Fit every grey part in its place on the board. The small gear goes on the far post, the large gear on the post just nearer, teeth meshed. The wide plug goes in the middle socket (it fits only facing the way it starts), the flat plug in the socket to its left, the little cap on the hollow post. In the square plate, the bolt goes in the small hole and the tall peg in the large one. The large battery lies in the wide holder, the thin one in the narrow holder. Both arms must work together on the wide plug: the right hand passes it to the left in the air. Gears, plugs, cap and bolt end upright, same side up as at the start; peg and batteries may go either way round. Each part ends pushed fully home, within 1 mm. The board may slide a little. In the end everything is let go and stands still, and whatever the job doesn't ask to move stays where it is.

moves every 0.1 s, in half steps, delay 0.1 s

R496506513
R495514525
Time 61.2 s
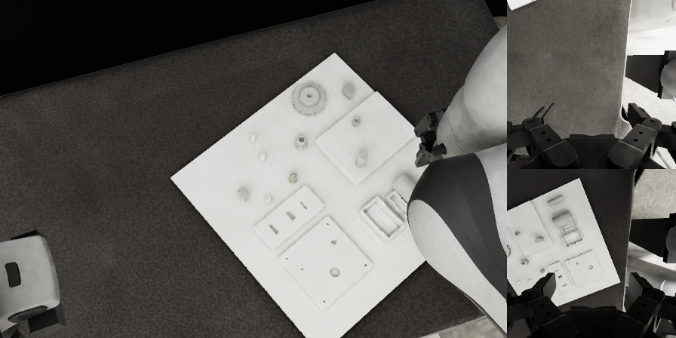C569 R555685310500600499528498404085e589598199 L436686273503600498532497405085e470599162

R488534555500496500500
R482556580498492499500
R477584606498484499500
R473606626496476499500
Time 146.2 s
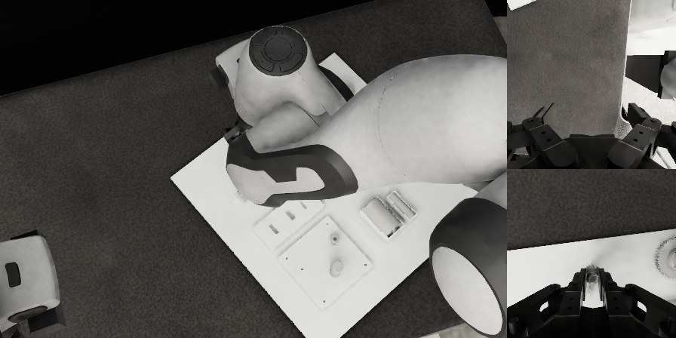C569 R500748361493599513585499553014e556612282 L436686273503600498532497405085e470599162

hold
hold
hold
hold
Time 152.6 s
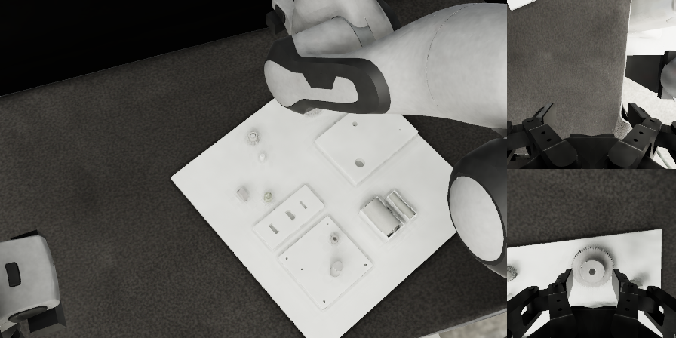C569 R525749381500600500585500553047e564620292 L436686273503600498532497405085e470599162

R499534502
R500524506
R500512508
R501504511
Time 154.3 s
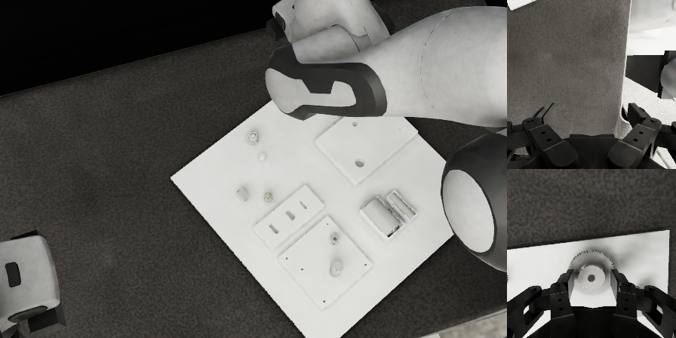C569 R525753382500600500585500553033e564622294 L436686273503600498532497405085e470599162

R499500498500500500467
R501500498500500500469
R501500498498500499469
R501500498498500499469
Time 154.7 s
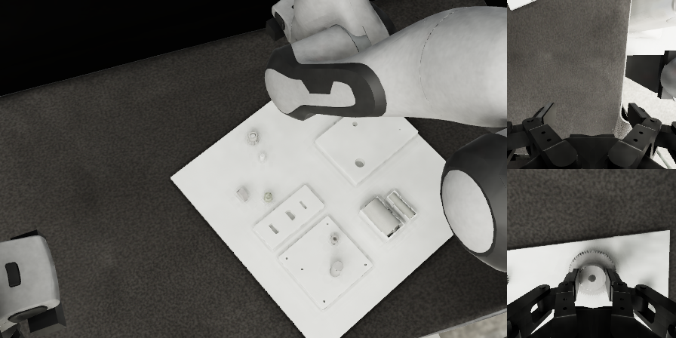C569 R525753382500600500585500553031e563622294 L436686273503600498532497405085e470599162

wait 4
R501484498
R501468498
R489454482502500501490
R475442463
R451440425507500504490
R433444388510500507490
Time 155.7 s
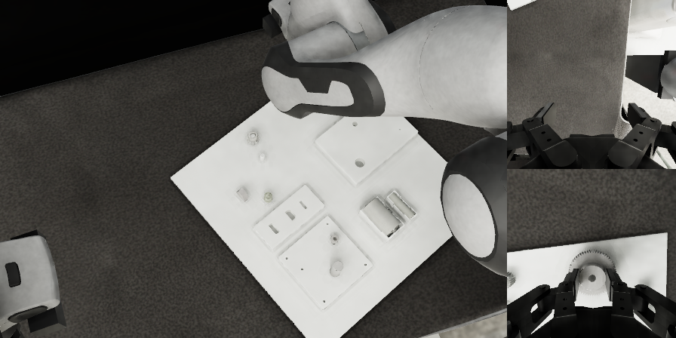C569 R522749381500600501585500553031e562619291 L436686273503600498532497405085e470599162

R426456370514500510490
R428468362514498510490
R449478378512500508490
R464484397510500507490
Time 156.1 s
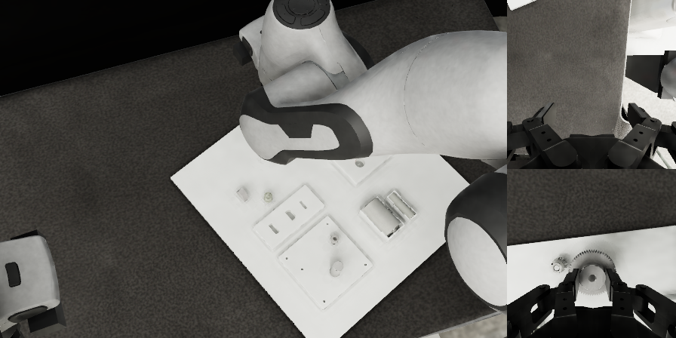C569 R508746364495600507584501554031e560613284 L436686273503600498532497405085e470599162

R479488423509500505490
R488490442509500505490
R495494459507500504490
R499496468508500502490
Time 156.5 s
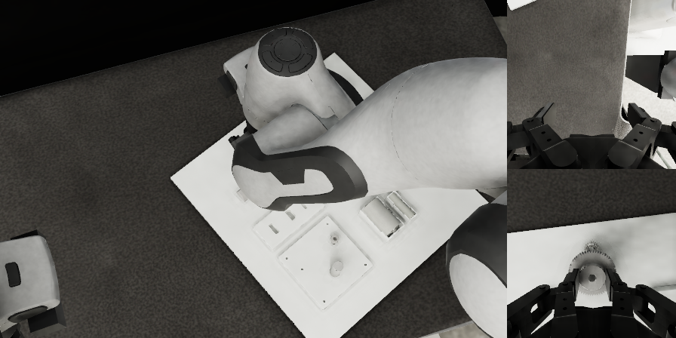C569 R503747355493599509584501554031e558610279 L436686273503600498532497405085e470599162

R504498478
R506498485
R507494490
R508492494
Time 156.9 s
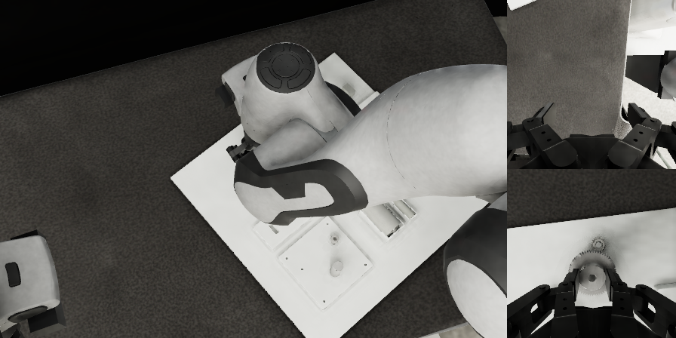C569 R503749353493599511584500554031e558609279 L436686273503600498532497405085e470599162

R508492494
R506492493
R506492493
R506492493
R506492493
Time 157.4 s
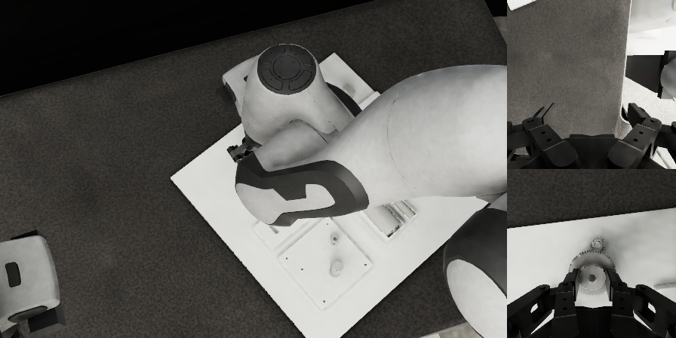C569 R503749354493599511584500554031e558609279 L436686273503600498532497405085e470599162

R506492493
R504492495
R503492497
R500494500
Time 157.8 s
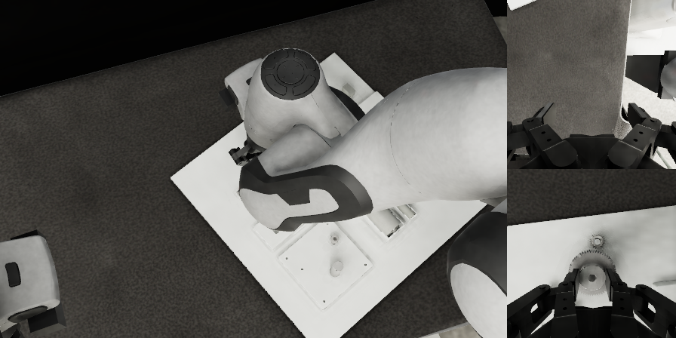C569 R504748353493599512584500554031e558609278 L436686273503600498532497405085e470599162

hold
hold
hold
hold
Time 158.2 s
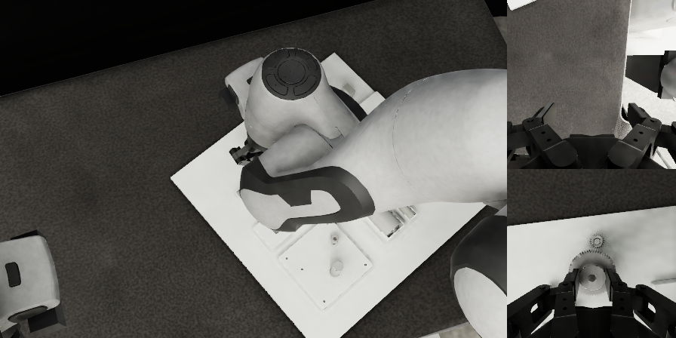C569 R504747353493599512584500554031e558608277 L436686273503600498532497405085e470599162

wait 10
R500510500
R502518501498500501490
R499520502
R499522504
R495516511
R494516515
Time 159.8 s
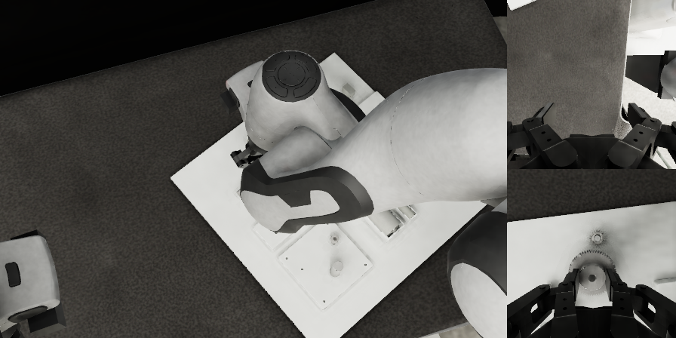C569 R504749352493599511584500553031e558609278 L436686273503600498532497405085e470599162

R491518516
R490520520
R487522521498500499490
R487524521496500499490
R490526520491500495490
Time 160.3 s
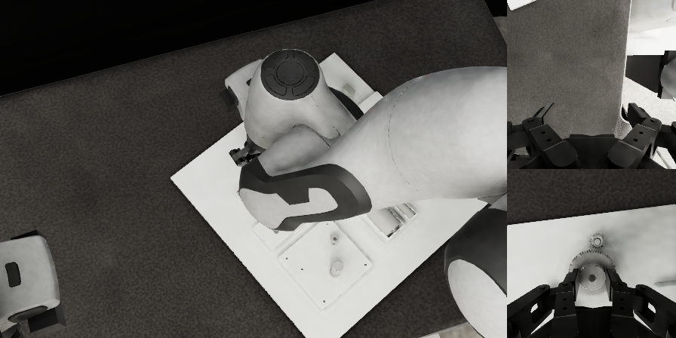C569 R504750353493599511585500553031e557610280 L436686273503600498532497405085e470599162

R491524516488500492490
R492522514488498492490
R490522512488498492490
R493522508487498494490
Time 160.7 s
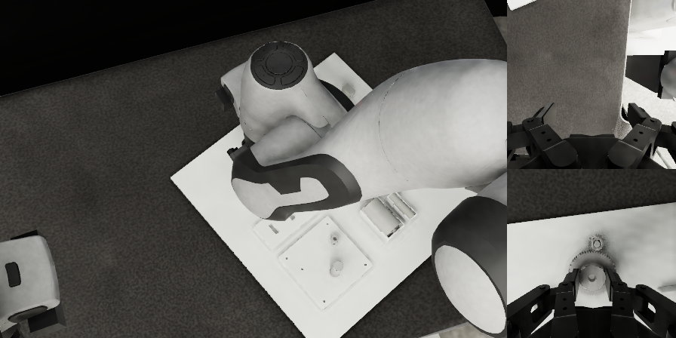C569 R504753354497600506585500553031e556612282 L436686273503600498532497405085e470599162

R496524505487498494490
R496524505488498497490
R497524503492500498490
R497522503494500500490
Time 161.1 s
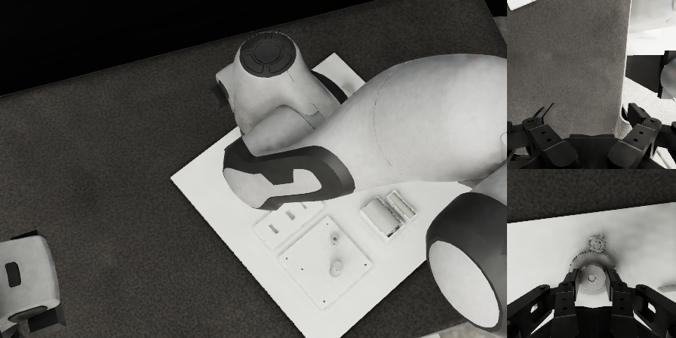C569 R503753354500600502585499553031e556613283 L436686273503600498532497405085e470599162

R497522503
R497522503
R497522503
R497522503
R497522503
R498512501498500501528 L512504514
R500502500500500500528 L526508526500496500500
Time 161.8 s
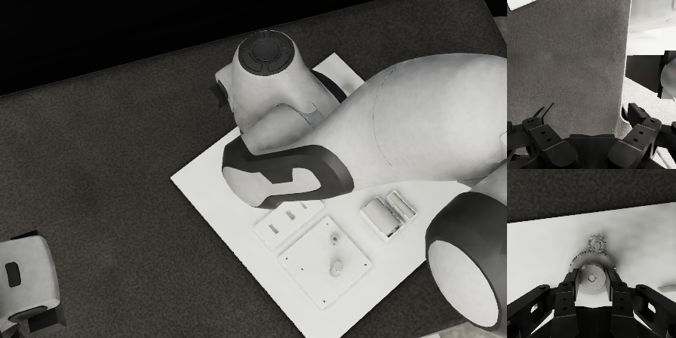C569 R503753354500600502585499553031e556614283 L436686273503600498532497405085e470599162

R500500500500500500528 L552522555500486500500
R500498500500500500520 L576534581500474500500
R500480500500500500511 L598550606498454499500
R500464500 L610560622496438499500
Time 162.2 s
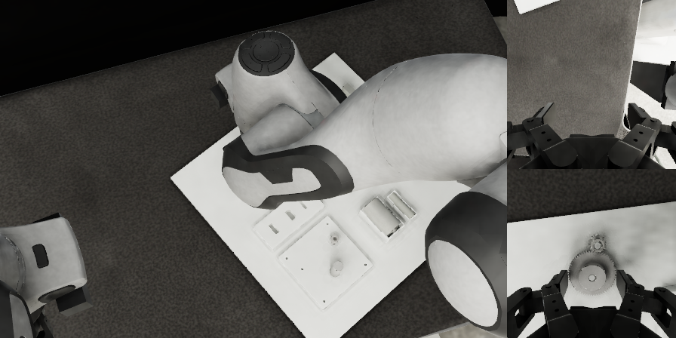C569 R504754354500600502585499553059e556613283 L444688281501600501542500409085e469597168

R510454503503498503500 L612566629495424496500
R519448506507498506500 L609570631495416496500
R549454517517494513491 L603570624495410494500
R579462523525490522491 L596570620495406494500
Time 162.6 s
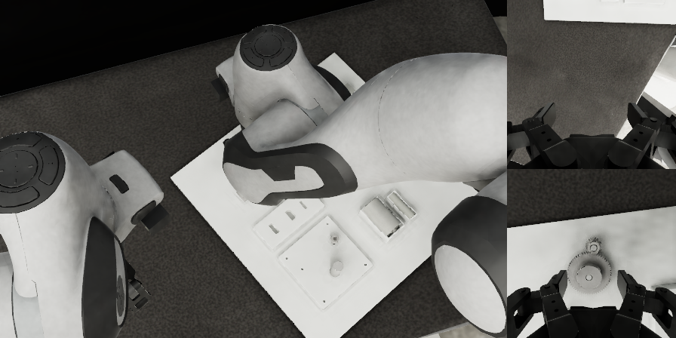C569 R505749356498600505585498553057e559611282 L460697297500600501574501432085e469593184

R615474534538486532484 L587570614495406494500
R640480542547484539490 L585570609495406494500
R648484542549484540483 L579574605497406495500
R615486528538488528490 L551556580497434497500
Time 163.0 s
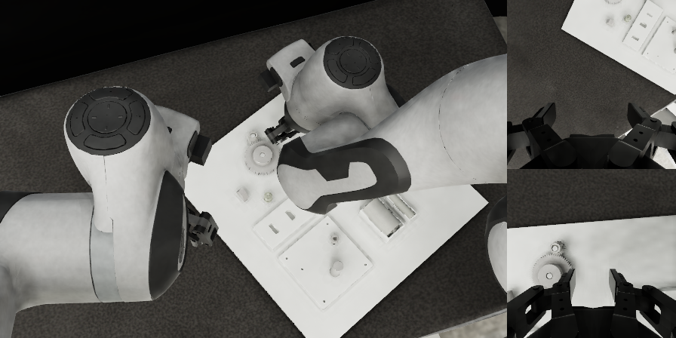C569 R522747365479595525581502559038e571609282 L473706311501600501597499474085e466592202

R611488535540488528493 L550558577496434499500
R591494539541486529500 L551564580496426499500
R586498547542484533500e679580543 L561574589498416501500
R578508546537486530500 L571590592498410499500
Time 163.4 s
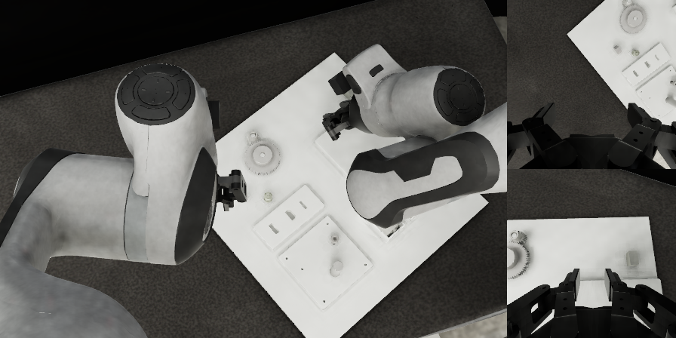C569 R539745370466585541578500563030e592613286 L481714320500600501599500511085e463594217

R564512544531490528500 L576604594496410499500
R536512542527492523500 L571614584497418497500
R514510544523492519500 L560618578496426499500
R496508541517494511500 L540610562496444499500
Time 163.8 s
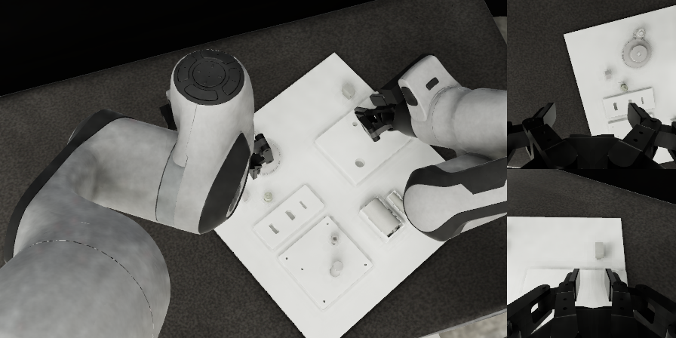C569 R549747373456575549575501566030e610623289 L491727330500600501586499551085e460600234

R487508538512496508500 L527598550498458499500
R487504530509496505500e521536515 L514580538500474500500
R491500524508496502500e519524508 L506564529499484502500
R496498520508498500500 L502550521499490502500
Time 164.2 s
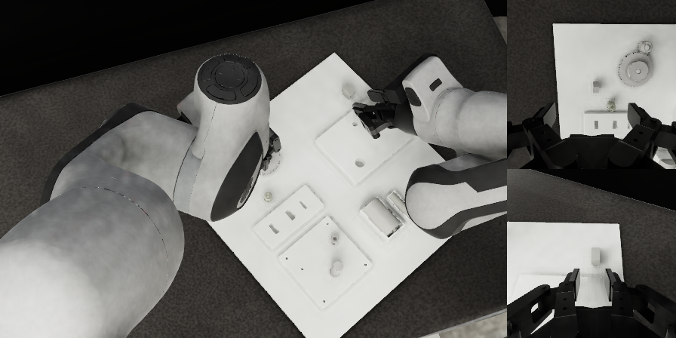C569 R547749376453572550574502567030e614628291 L494739335501600500576499565085e460607245

R504498516 L501540517499494502500
R504498514 L502530515
R504498514 L500522513
R503498511 L501518511
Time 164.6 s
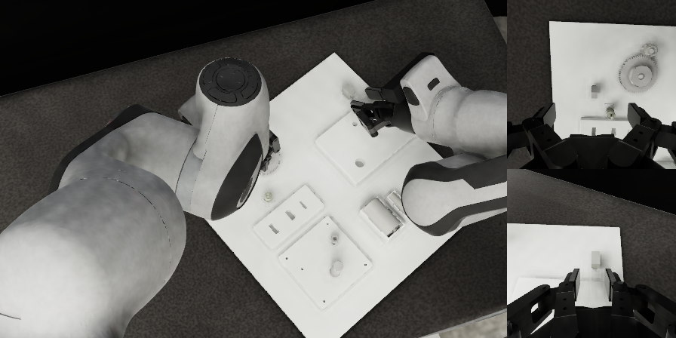C569 R547748377453572551574500567030e615629291 L494742335501600499575500566085e460609247

R502500507 L499516510
R501500504 L499516510
L499516510
L502514509
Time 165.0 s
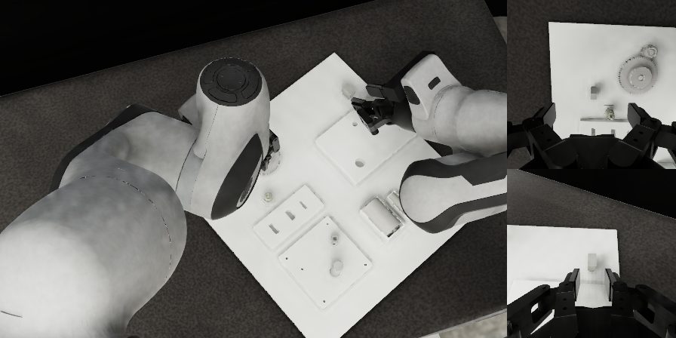C569 R548748378453571553574500567030e615630291 L494742336501600499575500566085e461610248

L503512505
L501506502
hold
hold
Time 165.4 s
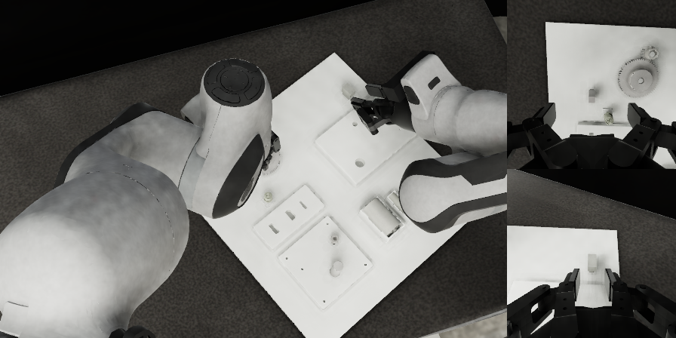C569 R548748378452571553574500567030e615630292 L495744337500600499575500567085e461611249

L498496499
hold
hold
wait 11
R494510505 L501514496500504500462
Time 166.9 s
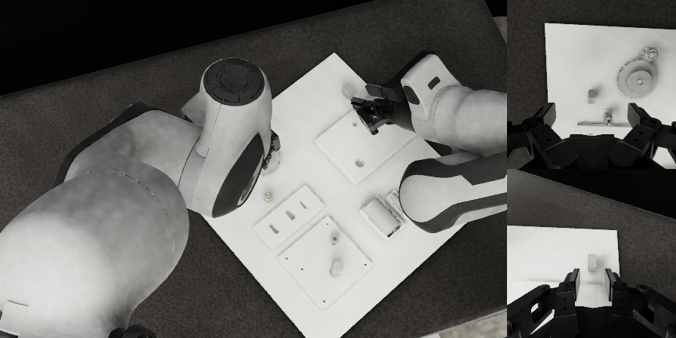C569 R548748378452571553574500567030e615630292 L495744337500600499575500567085e461611250

R489520509498504499500 L502532494500506500462
R486526512 L502546494500506500460
R485532516 L503556497500506500460
R487530517 L504554501501504498461
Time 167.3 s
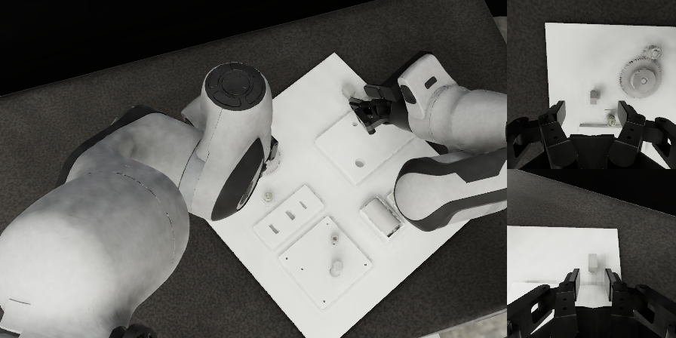C569 R546750379454572552575500566030e613631293 L494747336499600500576501565053e461612250

R491530516 L505550504501502498471
R496524513 L507536506501500498480
R497520510 L507524506501500498490
R500516508 L507516506
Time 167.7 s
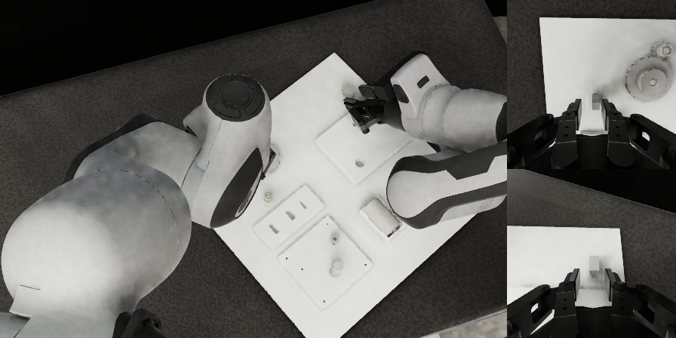C569 R545752380454572552575501566030e612632295 L494751335500600499577501564024e461613252

R500512508 L506514508
R498512508 L506514508
R498512506 L504514507
R498512506 L505512506
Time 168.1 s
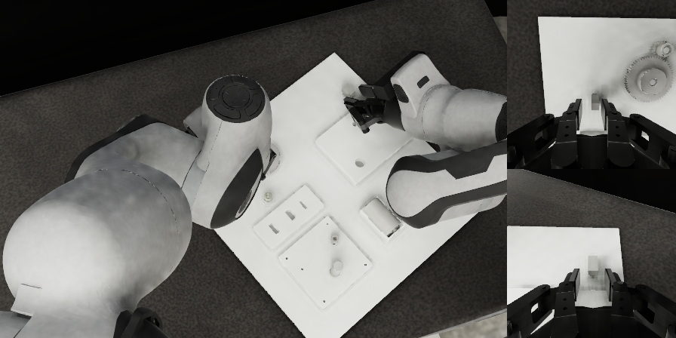C569 R545753381454571553575500566030e612633295 L494752336500600500577500564025e461614253

R499508504 L505510506
R499504502 L502506507
L502502507
L500500506
